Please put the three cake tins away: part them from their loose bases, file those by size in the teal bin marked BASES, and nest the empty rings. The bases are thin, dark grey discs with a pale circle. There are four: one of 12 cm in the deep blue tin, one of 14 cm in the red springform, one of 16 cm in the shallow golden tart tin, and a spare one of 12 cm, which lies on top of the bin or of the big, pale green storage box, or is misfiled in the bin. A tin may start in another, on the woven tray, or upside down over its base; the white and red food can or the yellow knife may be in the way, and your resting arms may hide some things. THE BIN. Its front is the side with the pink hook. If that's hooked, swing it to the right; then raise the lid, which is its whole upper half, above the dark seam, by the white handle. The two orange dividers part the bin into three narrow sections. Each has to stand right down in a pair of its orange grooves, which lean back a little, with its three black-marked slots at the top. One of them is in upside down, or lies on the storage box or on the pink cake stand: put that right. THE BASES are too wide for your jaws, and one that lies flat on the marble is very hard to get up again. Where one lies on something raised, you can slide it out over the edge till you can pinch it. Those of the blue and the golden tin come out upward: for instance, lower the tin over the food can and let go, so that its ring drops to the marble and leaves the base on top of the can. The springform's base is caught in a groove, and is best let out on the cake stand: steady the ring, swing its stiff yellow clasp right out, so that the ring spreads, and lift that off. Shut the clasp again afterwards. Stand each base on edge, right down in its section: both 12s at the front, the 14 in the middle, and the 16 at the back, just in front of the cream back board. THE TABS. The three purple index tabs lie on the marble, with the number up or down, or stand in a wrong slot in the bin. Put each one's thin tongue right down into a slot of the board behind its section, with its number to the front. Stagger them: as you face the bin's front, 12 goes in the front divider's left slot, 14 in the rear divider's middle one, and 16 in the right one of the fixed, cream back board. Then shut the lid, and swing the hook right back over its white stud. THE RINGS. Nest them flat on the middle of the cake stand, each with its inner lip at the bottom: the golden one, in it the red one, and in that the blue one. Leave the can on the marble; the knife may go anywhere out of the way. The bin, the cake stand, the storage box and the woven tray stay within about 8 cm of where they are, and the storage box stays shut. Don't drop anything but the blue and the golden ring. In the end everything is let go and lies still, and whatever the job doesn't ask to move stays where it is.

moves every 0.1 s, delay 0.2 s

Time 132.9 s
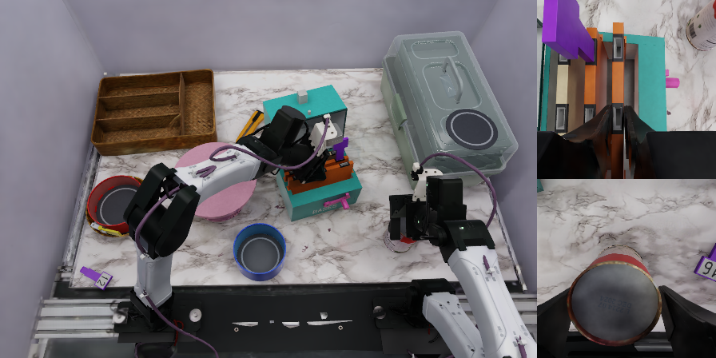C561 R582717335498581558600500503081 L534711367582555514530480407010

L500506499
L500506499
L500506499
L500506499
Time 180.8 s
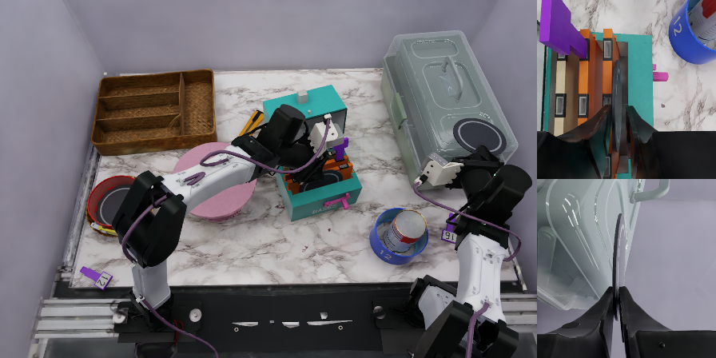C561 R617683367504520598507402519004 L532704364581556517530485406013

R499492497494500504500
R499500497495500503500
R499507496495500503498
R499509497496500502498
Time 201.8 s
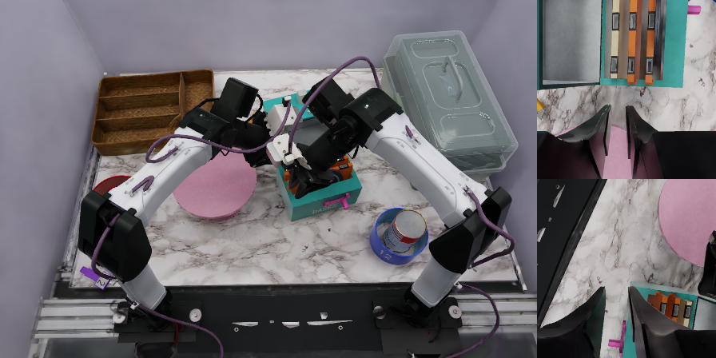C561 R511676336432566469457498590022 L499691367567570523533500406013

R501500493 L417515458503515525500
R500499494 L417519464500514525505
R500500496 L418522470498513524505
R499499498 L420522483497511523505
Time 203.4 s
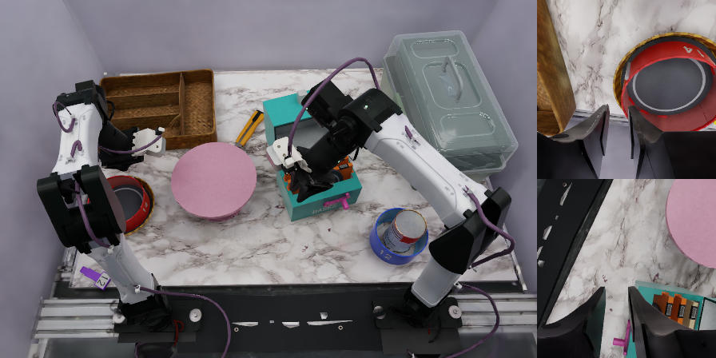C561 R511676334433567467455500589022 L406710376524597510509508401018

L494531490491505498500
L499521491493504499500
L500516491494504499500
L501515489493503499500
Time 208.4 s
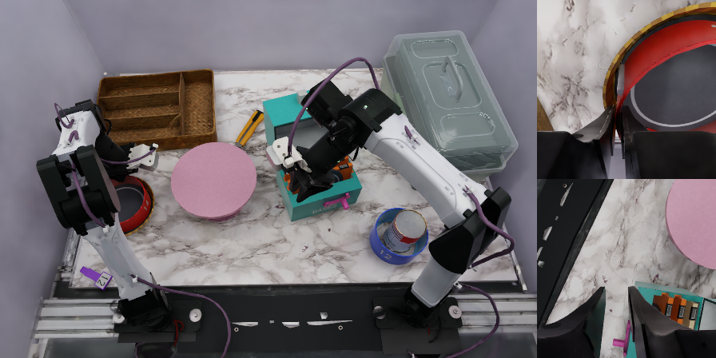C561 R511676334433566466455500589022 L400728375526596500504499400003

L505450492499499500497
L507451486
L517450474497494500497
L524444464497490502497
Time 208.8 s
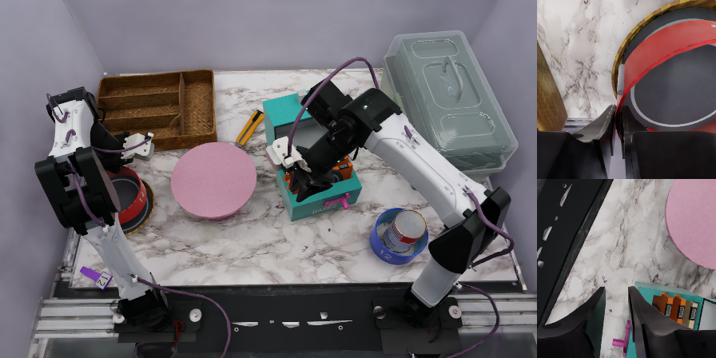C561 R511676334433566466455500589022 L399719377527596500504499400003

L536438453498481505497
L546435445498474507497
L555444446498471507497
L556453452498469507497
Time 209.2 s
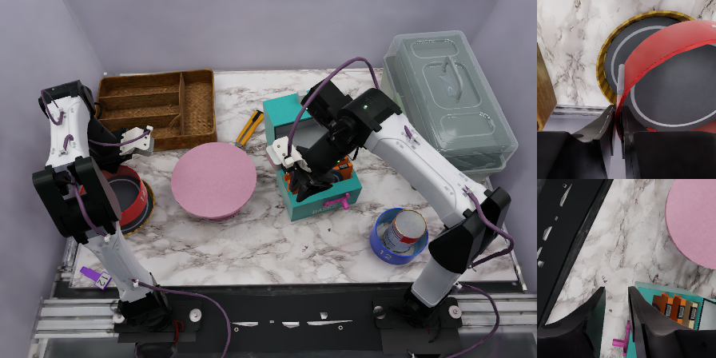C561 R511676334433566466455500589022 L404707369526597501514497401003

L557463468500469506497
L560469481501469505497
L568475495503468502497
L575478504505467501497
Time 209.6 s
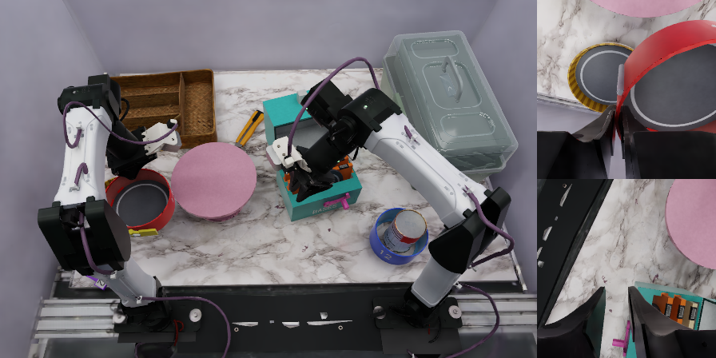C561 R511676334433566466455500589022 L423693358521598506536498407003

L575481519508468499497
L575483533510469497497
L563493540509474496497
L554502543508479496497
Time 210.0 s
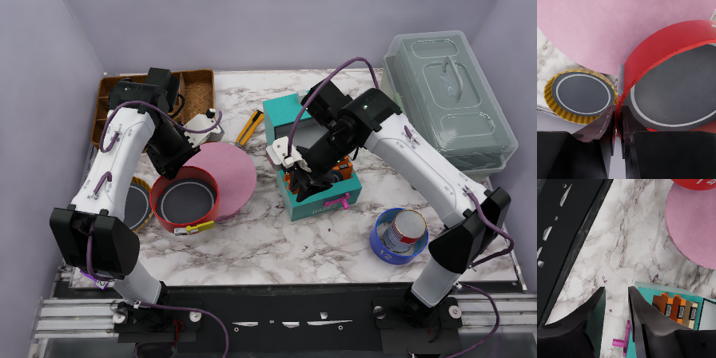C561 R511676334433566466455500589022 L447688357519598508554497416003

L538509534508486498497
L528510527509492498497
L517509519509496499497
L511510514509498499497
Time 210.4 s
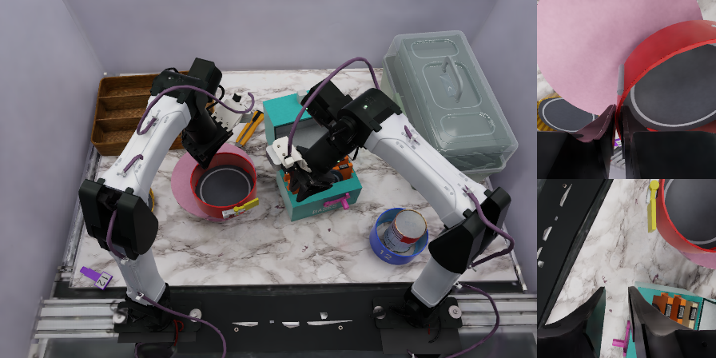C561 R511676334433566466455500589022 L463693365518598511567495426003

R489500504501500501500 L506513510507499499497
R477499508503500502500 L505513508507499499497
R460503511503500502500 L505509507507499499497
R449508513 L505507506507499499497
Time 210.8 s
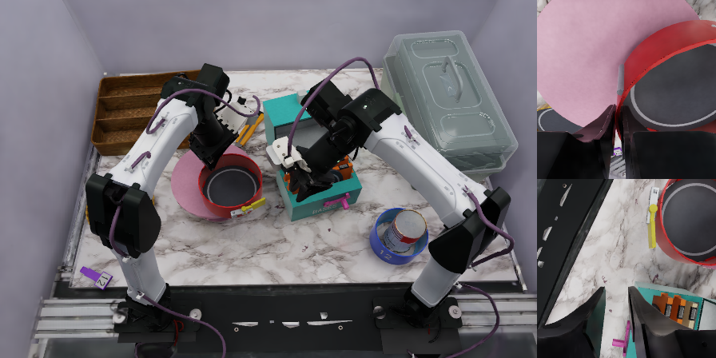C561 R510676334433566466455500589022 L465698367518598511569496428003

R453515512501501500500 L505500507508499499497
R462519512 L505497507508500499497
R476522512502504499500 L505497507508500499497
R484522512503505500500 L505497507507500499497
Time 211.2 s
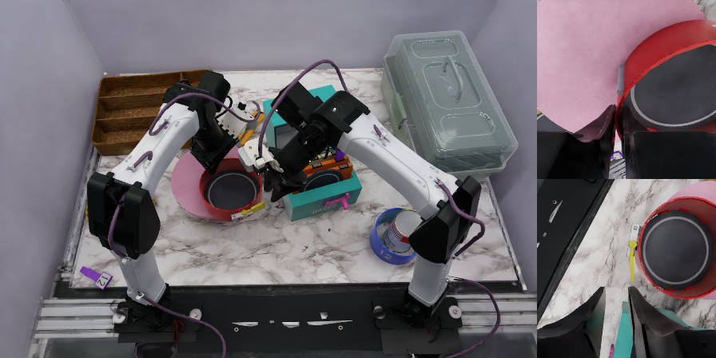C561 R497679335433565463451499587022 L465702367518598511569496428003

R493525508503505499500 L505497507507500499497
R500528504501504497500 L505497507507500499497
R501517503502503498500 L505497507507500499497
R501504504504502499500 L505497508506500499497
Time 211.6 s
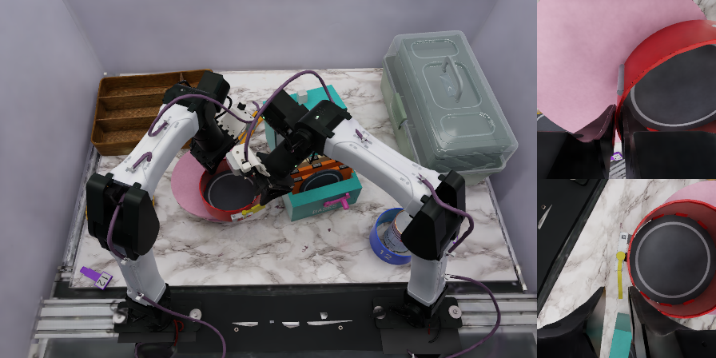C561 R492687337433565463453502588022 L465702366518598512569496428003

R500497505505502500500 L504496507504500499497
R501497504504502500500 L501496504
R501497504504502500500 L499496500
R501497503504502500500 L498496498
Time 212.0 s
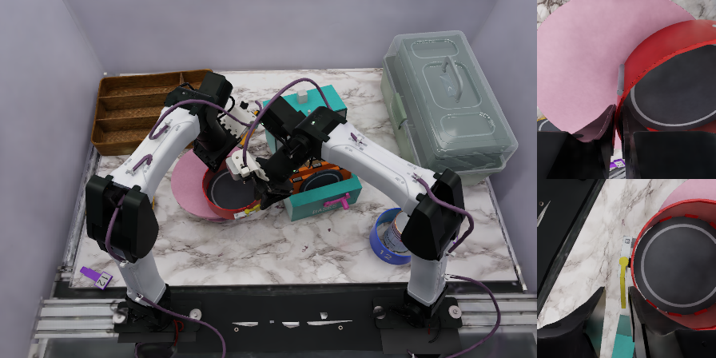C561 R492690336434565463453503588022 L466702369519597517569499427003

R502497502504502499500 L498497499
R502497501503502500500 L498497499
R502497500 L498497498
R502499500 L499497499
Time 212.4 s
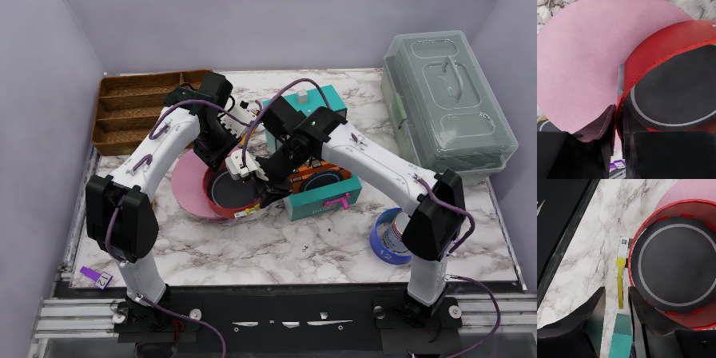C561 R492690337433566465454501589022 L466702369519597517569500427003

L499497499
R500502501 L499497499
L499497499
L500497500
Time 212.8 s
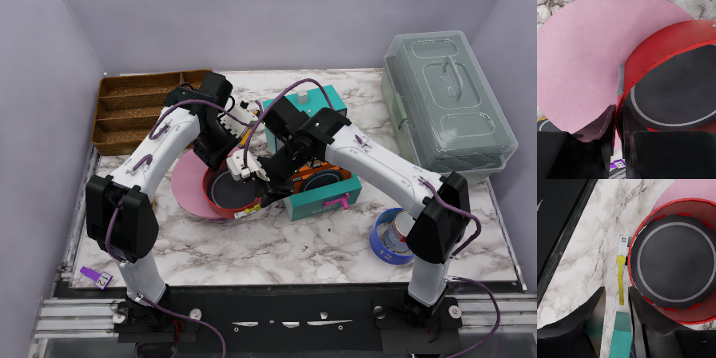C561 R492689337433566467455499589022 L466702368519597517569499427003

hold
hold
hold
hold
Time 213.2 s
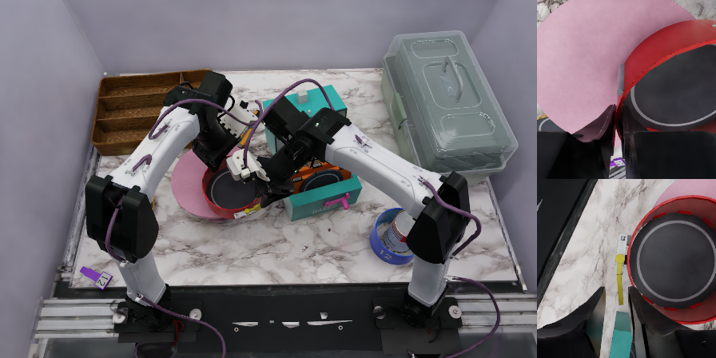C561 R492689337433566467455499590022 L466701368519597517569499427003

hold
R504505501500497498500
R508508501501494496500
R506514503501495496500
R502518504501496498500
R502522503500498498500
R504525502500498497500
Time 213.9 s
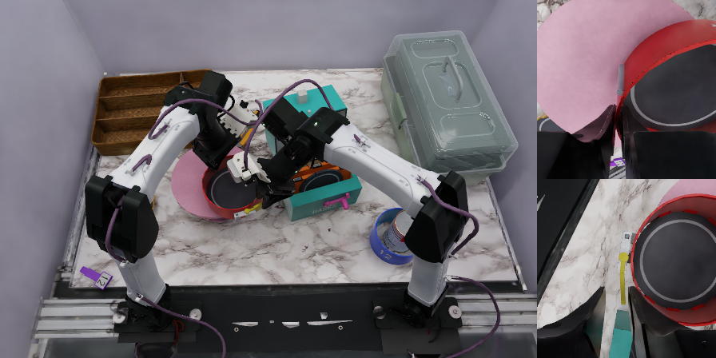C561 R493690337435567465453499588022 L466701368519597517569499427003

R503520502
R501513504
R501509504
R501509504
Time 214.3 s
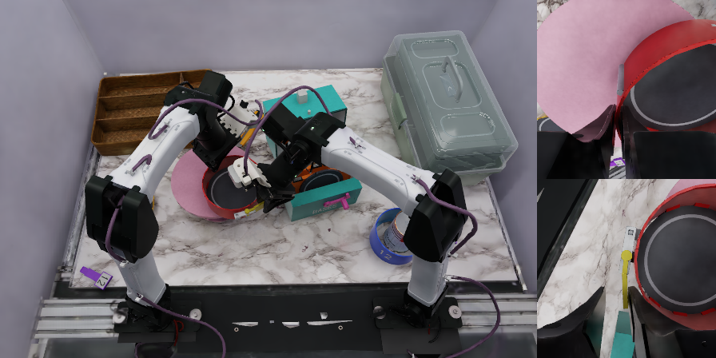C561 R494695336436568464452501588022 L466701368519597517569499427003

R501509504
R501509504
R502509503
R502507503
R501504502
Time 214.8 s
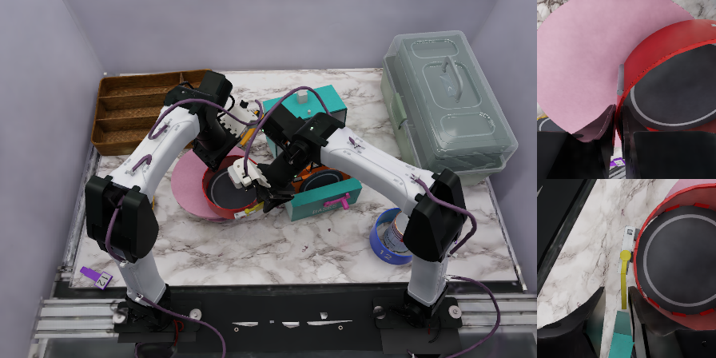C561 R493695337436568464451500587022 L466701368519597517569499427003

hold
hold
hold
hold
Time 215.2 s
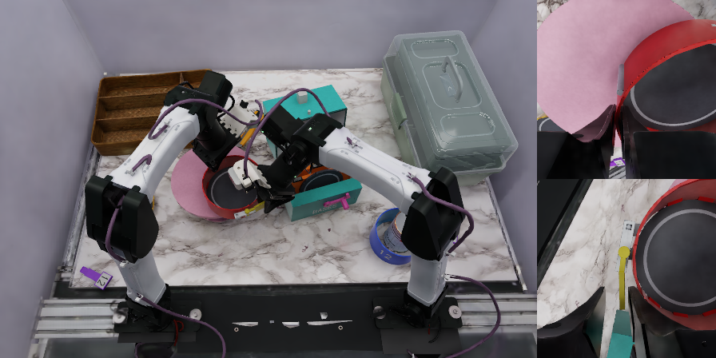C561 R494697337437569464451501587022 L466701368519597517569499427003

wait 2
R500498500500500501478
R500498500500500501478
R500498500499500501487
R502499497
R502499497
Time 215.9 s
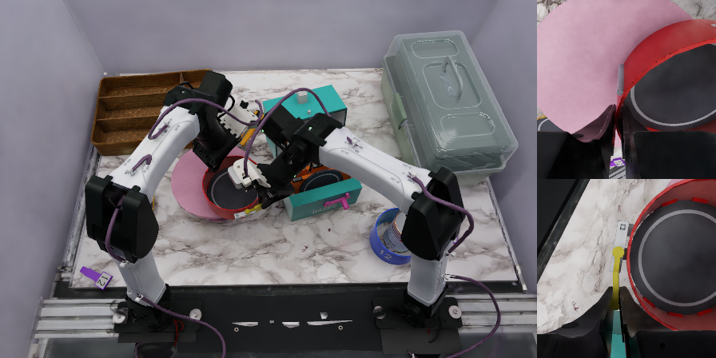C561 R493697338437569465451499587005 L466701368519597516569499427003

R502499497
R502499497
R501499497
R501499497
R501499498
R500499498
R500499498
R500499498
R500499498
R500499498
R498498500500507501496 L499501500500498501497
R497497503500515501496 L498501500500497501497
R499497502500522501496 L497501499500495501497
R502495502500527500496 L498501498500494500497
R503495502500532499496 L498501497500493499497
R504495503500534499496 L498501497500493500497
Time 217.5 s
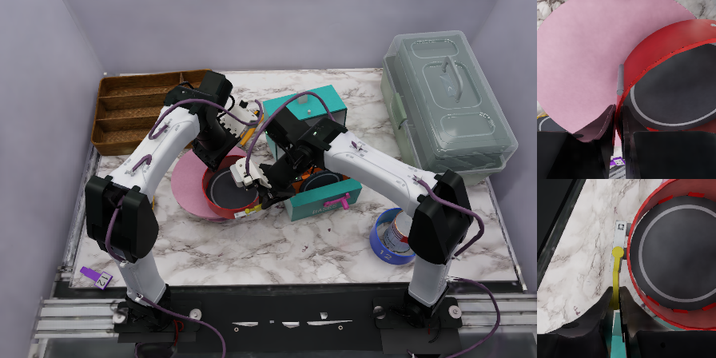C561 R494698338432567470459500591005 L466701368518597517570500429003

R504496501500537499496 L496501496500493500497
R504497502500539499496 L496501497501493500497
R505498502499541499496 L495502496500492500497
R506499503499542499496 L494502497501491501497
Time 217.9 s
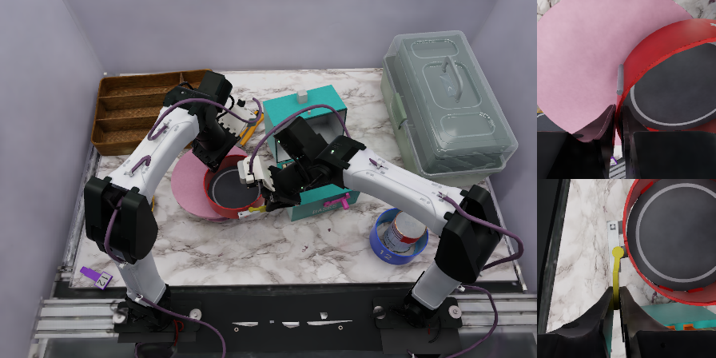C561 R496697337427567488484500599005 L466701367518597517574499432003

R507500504499544499496 L494503498501491501497
R507501504499545499496 L493503498501490501497
R508501505499546499496 L493503498501490501497
R508502506499546499496 L493502499501489501497
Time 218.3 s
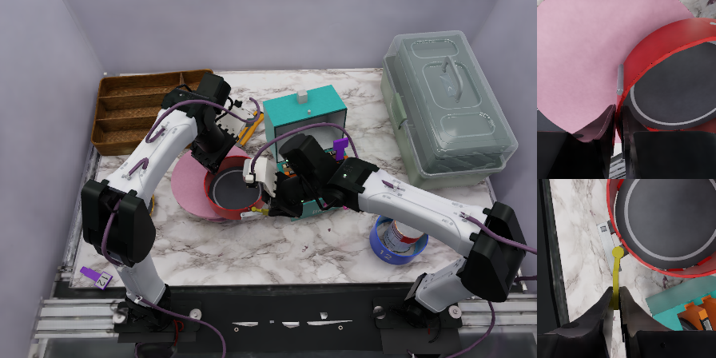C561 R498697334427568510514501599005 L466701366518597518577498436003

R508500508500546500496 L493502499501489501497
R507498510500545502496 L492503499501489501497
R507498510501544502496 L492503499501488501497
R507498510501542503496 L493503499501488501497
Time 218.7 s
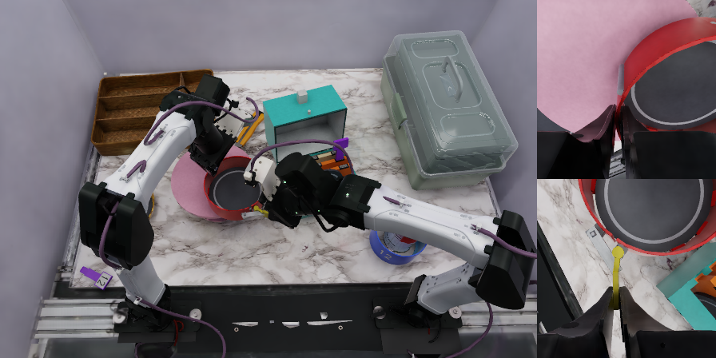C561 R498696333434569529541502591005 L465701365517597519580498440003

R507498510501540502496 L495502500501489500497
R507499510501538502496 L495503500501490500497
R505499510501536501496 L494503500501490501497
R505500509502534501496 L494503500501491501497
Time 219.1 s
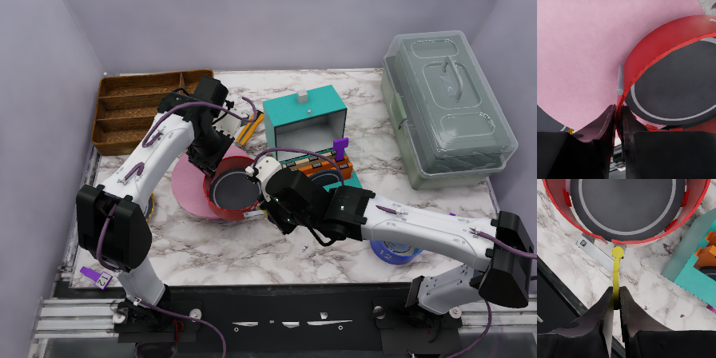C561 R498696333446569548568502573005 L464701364515597520585498447003

R504502509502529500496 L495503500502491500497
R503504507503524500496 L495503500502492500497
R503503507503518500496 L496503501501493500497
R504501507503514500496 L497502502501495500497
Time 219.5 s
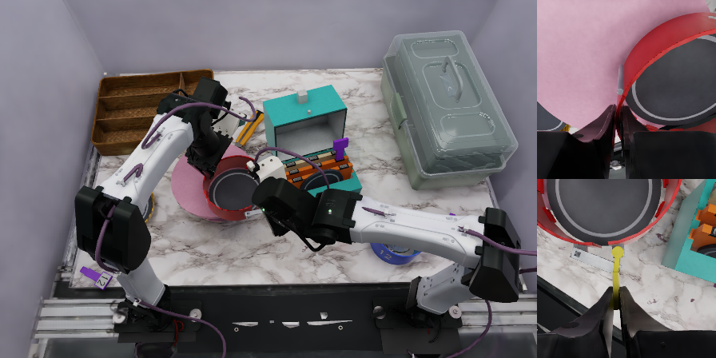C561 R498696333459571557583503556005 L463701363513597520587499451003

R504500506504511500496 L498502502501495499497
R504500505504509500496 L498502502501496499497
R504500505504509500496 L498502502501496499497
R503500505504508500496 L498501503501497500497
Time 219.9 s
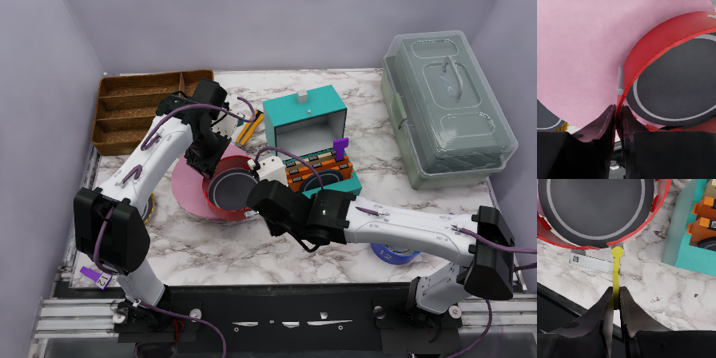C561 R498697334463571560586503550005 L463701363512597521588499453003

R503499505504507500496 L498501503
R503498504503505500496 L498501503
R503498503503504500496 L498501502
R502498502502502500496 L499501501
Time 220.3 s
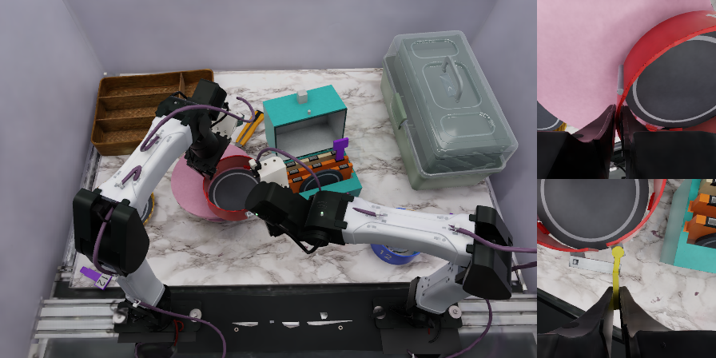C561 R498698334466571562589503546005 L463701363512597522589499454003

R502498502 L498501501
R502498501 L498501501
R501498501 L498501501
L498501501
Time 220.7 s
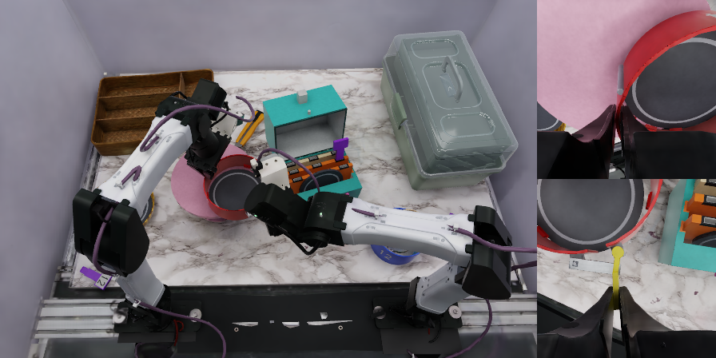C561 R499697335467570564590502544005 L463701363513597522589499455003

L498501501
L498501501
L498501501
L498501500
R500492500 L499495501
R499485501501500501496 L499488502501500500497
R499481501 L499484502
R499480501 L499482502
R499486500501499500496 L499486502
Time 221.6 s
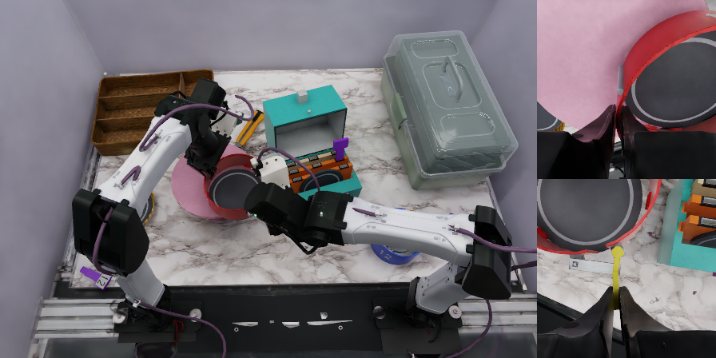C561 R499696335468569564590502543005 L463700363513597522589498455003

R499492498500498499496 L499490501
R497495496500492500496 L499495501500502502497
R496496495500486500496 L500497502499504502497
R496496494500479500496 L501498503499505502497
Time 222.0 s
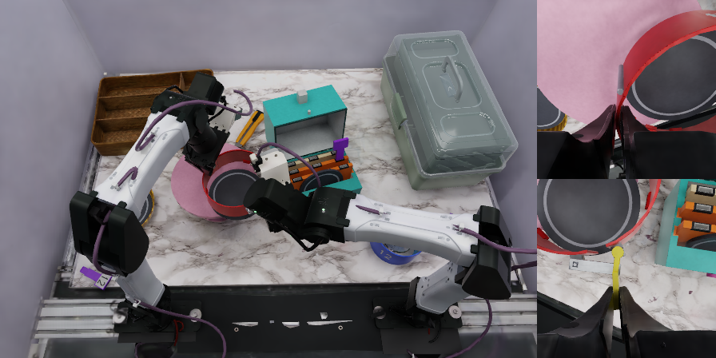C561 R499693335468569565590501544005 L463697363514596523590498456003

R496497492500474500496 L502498504500507502497
R496498490499469500496 L503500504499509501497
R495499488499466500496 L503501504499510501497
R495499488499462500496 L504501505499511502497
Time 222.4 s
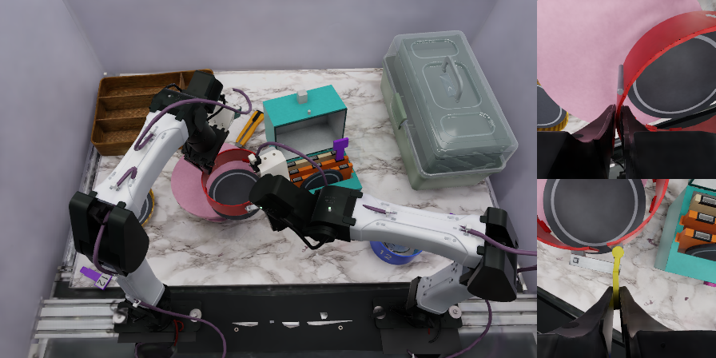C561 R499692335461568562585500553005 L463696363514596523589498455004

R494500488500460500496 L504501505499512502497
R493497488501457501496 L504501505500513502497
R491495488501455502496 L504501505500514502497
R491495487501453502496 L504501504500515502497
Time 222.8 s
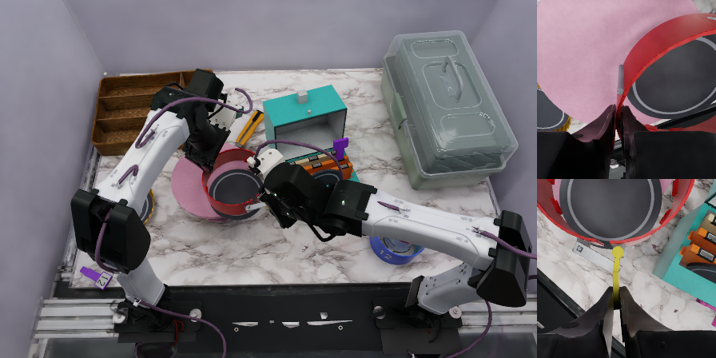C561 R499692335447569550569500572005 L463696364515596523588498452004

R491495488501453502496 L505501505499516502497
R491496488501452502496 L506501504499516502497
R491497488500452502496 L505502504499517503497
R491499487499451502496 L504503502499516503497
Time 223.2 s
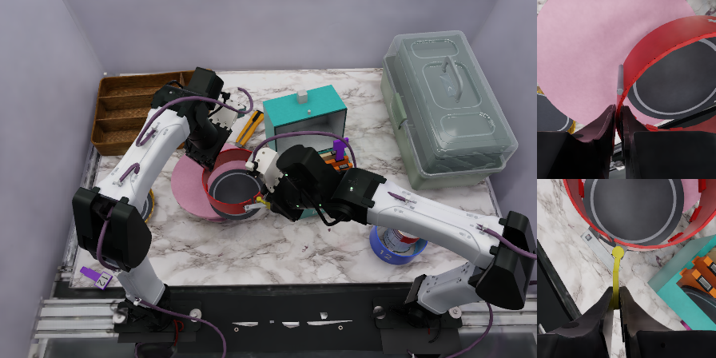C561 R499691336435569532543499590005 L464695366517596522585497447003

R492501487499451502496 L505504501498516503497
R493501487498453502496 L505504501498516503497
R494502488498454502496 L506503500498516503497
R495502487497456502496 L506503499498516503497
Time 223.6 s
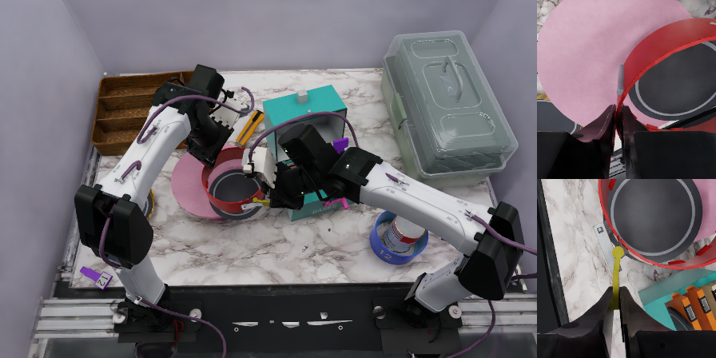C561 R498691338429570508510498600005 L464695367518596522581498442003

R495502487497458503496 L507503498497516503497
R496502487496462503496 L507503497497515503497
R496501488495465503496 L508504496496515502497
R494501490495470504496 L508504495496514502497
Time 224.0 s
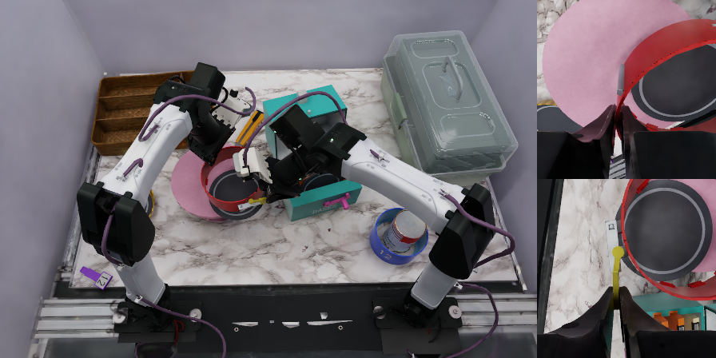C561 R496691340432572486477497597005 L465695369519596522577500436003

R493501493494474504496 L508504494496513502497
R495501492494481504496 L508504494496511502497
R497500490494487504496 L508503493496510502497
R498499490494492505496 L508503492496509501497
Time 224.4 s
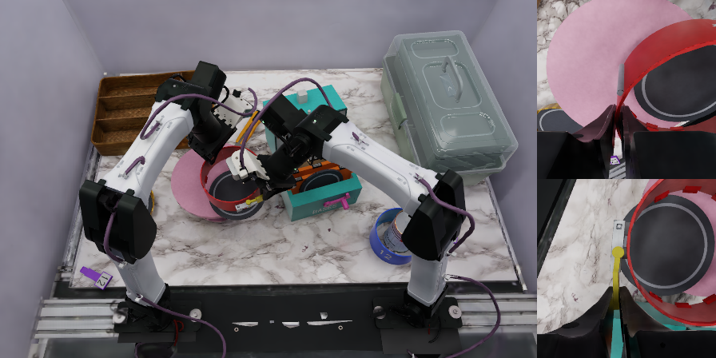C561 R494692341438573471455497589005 L465695370519596522574501433003

R499498490494494505496 L508502493496509501497
R499499490494494504496 L508503493497508501497
R499499490494494504496 L506503494497507501497
R498499491494495504496 L503503494498505501497
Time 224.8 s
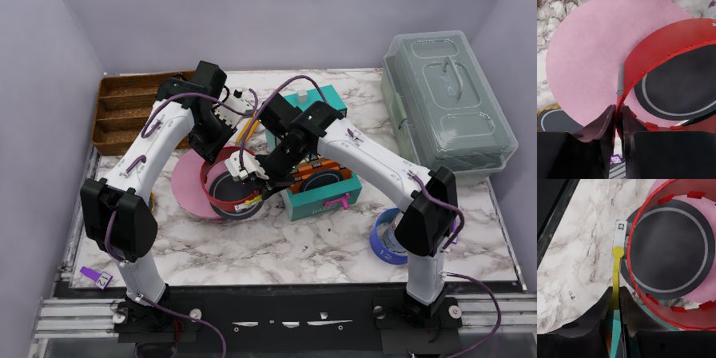C561 R494692341439573468451497587005 L465696370519596520572500431003

R497498494495497504496 L500502496498503501497
R497497496496498504496
R497497497497498503496
R497498498498499503496 L500499502
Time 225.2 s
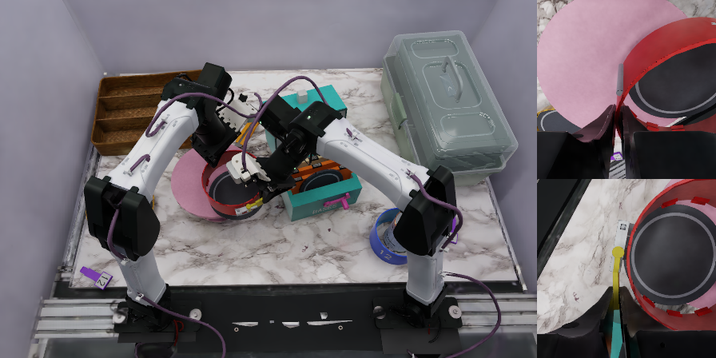C561 R494692339440571463448500585005 L466696368518597516570499428003

R497497499 L501499503
R497497499 L501499504
R497497499 L501499504
R497497499 L501498504
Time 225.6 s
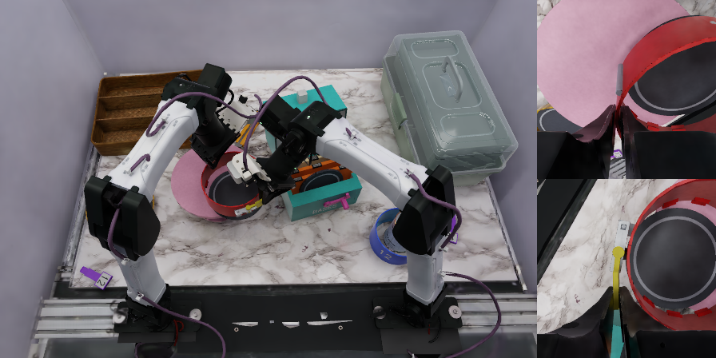C561 R494692339439570462447501585005 L466697367518597515569498428004

R498498500 L501499503
R498498500 L502499503
R498498500 L501499503
R498498500 L501499503
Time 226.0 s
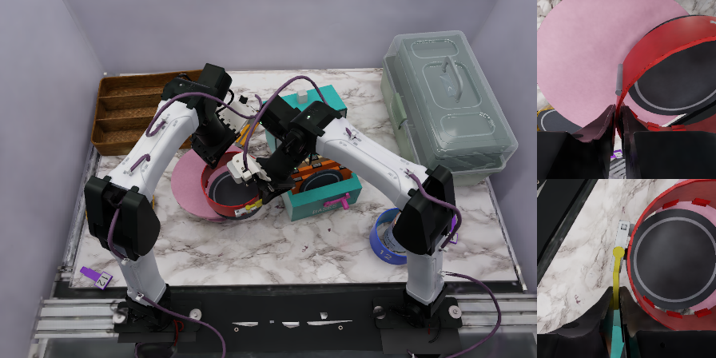C561 R494692338439569461447501585005 L466697367518597515569498427004

R498498501 L501499503
R498498501 L501499503
R498498500 L501499503
R498498500 L501499503
L501499502
L501499502
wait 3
R500499499500500500516
R500499499500500500516
R501500500501500499513
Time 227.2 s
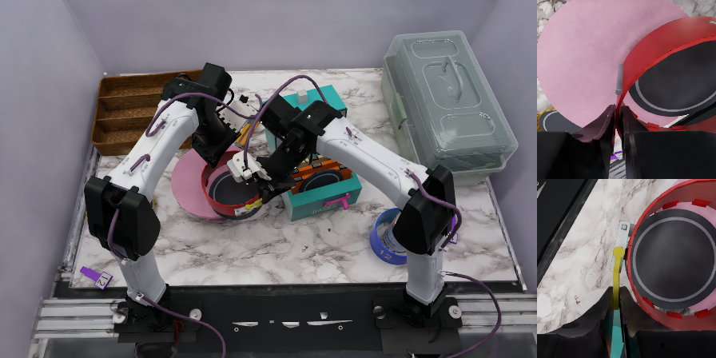C561 R494692339438569461447501585005 L466696368519597516568499427004

R503503504503501497500 L498501493497497500497
R503503504504501497500 L498501492496497500497
R503503504504501497500 L498501492497497500497
R503503504504501497500 L499501492497497500497
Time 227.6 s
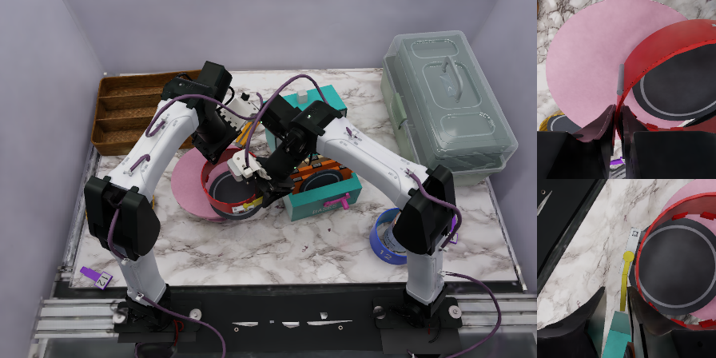C561 R493691337437566459446502584020 L467696370519596519566501425003

R503503504503501497500 L499501492497497500497
R503503504503501497500 L499501493497497500497
R502502503503500498500 L498501493497498500497
R501501502 L498501493
L498501494
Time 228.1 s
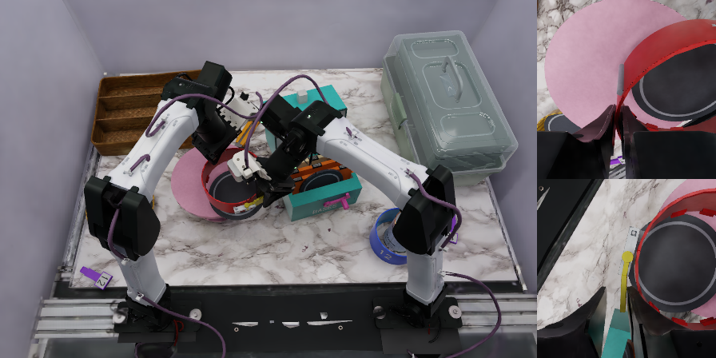C561 R494692338438568460447502585020 L467696370519596519568501427003

L499501495
L500501496
L500501497
L500501498
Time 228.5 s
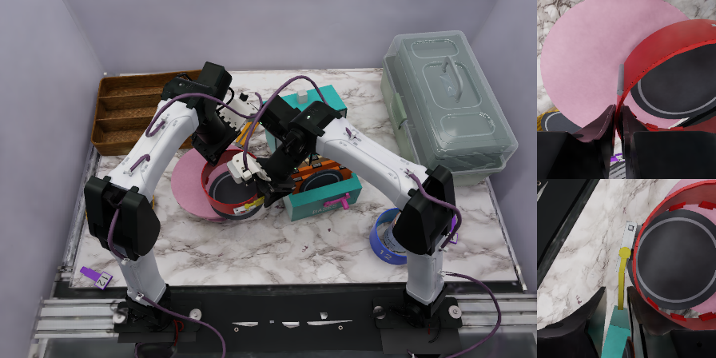C561 R494692338439569461447502585020 L466696369519597518569500427003

hold
hold
L501498500
L501498500
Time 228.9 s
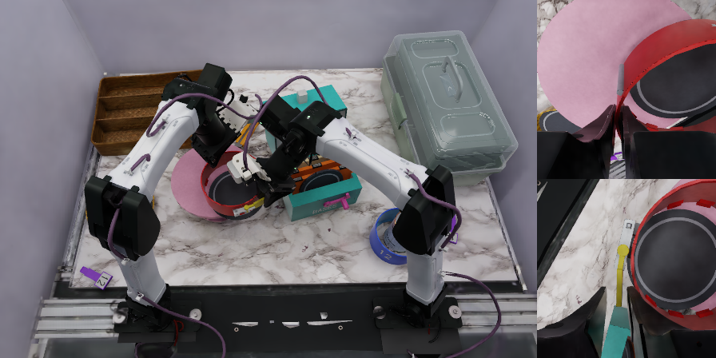C561 R494692338439569461447501585020 L466697368518597517569500427003

hold
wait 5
R506488502
R513477503499500499500 L501500500
R519469507499502498500
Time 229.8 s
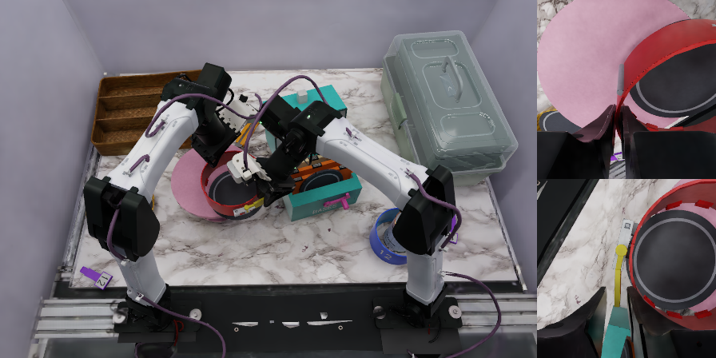C561 R494692338439569461447501585020 L466696368519597517569499427003

R523471510497505495500
R530485516495514489507 L492499494500501500497
R532497520493521484507 L483497488
R537511527492531479512 L481493480499503501497
